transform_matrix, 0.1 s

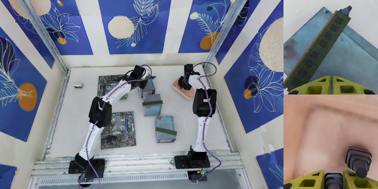R 533 -341 32, 36 -2 -93, -52 -83 -18, 17. L 522 -41 117, 54 -36 -76, -56 -83 -1, 0. Camera -131 5 1002, 53 -3 -85, -4 -100 1
right matrix: 0.774 -0.524 0.356 0.533 -0.554 -0.832 -0.021 -0.341 0.307 -0.181 -0.934 0.032; gripper: 0.017
left matrix: 0.630 -0.555 0.543 0.522 -0.427 -0.832 -0.356 -0.041 0.649 -0.008 -0.760 0.117; gripper: 0.000

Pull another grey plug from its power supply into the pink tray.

right matrix: 0.773 -0.523 0.359 0.534 -0.554 -0.833 -0.023 -0.341 0.311 -0.181 -0.933 0.034; gripper: 0.000
